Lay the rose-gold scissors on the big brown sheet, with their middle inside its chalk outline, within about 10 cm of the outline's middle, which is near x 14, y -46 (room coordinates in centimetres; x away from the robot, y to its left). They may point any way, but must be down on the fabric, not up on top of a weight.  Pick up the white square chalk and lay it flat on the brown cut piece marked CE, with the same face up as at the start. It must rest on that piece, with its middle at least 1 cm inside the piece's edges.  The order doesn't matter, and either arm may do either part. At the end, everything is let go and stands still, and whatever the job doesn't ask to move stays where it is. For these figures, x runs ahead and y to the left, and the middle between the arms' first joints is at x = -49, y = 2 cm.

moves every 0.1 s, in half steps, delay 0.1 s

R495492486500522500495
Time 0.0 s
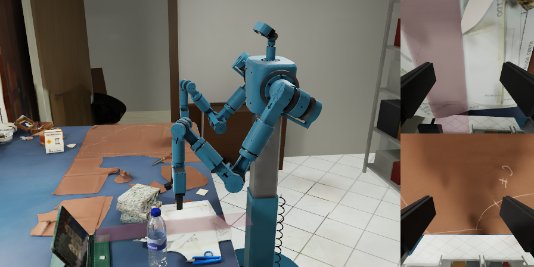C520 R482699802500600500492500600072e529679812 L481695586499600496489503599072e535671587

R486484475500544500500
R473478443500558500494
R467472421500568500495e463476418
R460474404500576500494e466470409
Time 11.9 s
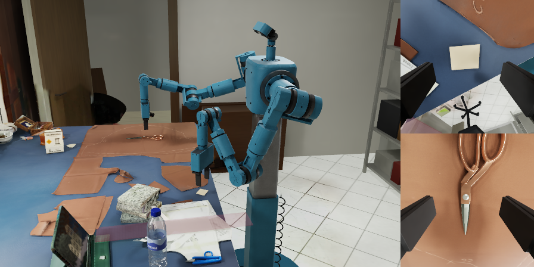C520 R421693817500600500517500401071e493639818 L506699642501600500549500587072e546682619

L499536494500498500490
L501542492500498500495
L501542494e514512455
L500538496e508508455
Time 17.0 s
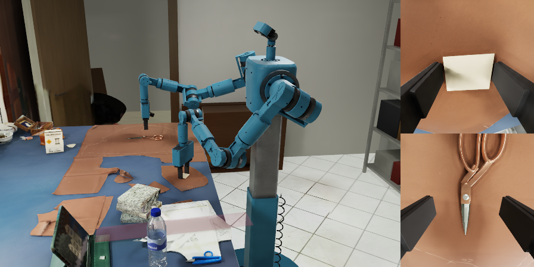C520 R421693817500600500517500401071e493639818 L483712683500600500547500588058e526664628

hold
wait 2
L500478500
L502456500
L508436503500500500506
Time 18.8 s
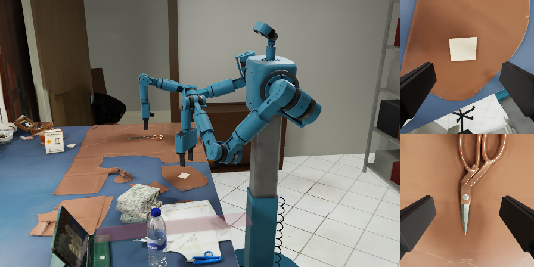C520 R421693817500600500517500401071e493639818 L487694683500600500547500588071e522658630

hold
hold
hold
hold
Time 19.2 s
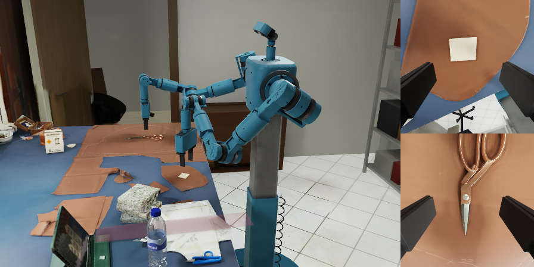C520 R421693817500600500517500401071e493639818 L487694683500600500547500588071e522658630

hold
hold
hold
hold
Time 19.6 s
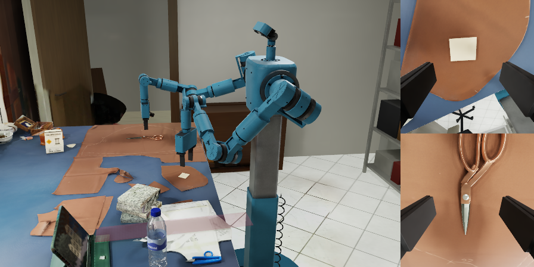C520 R421693817500600500517500401071e493639818 L487694683500600500547500588071e522658630

done
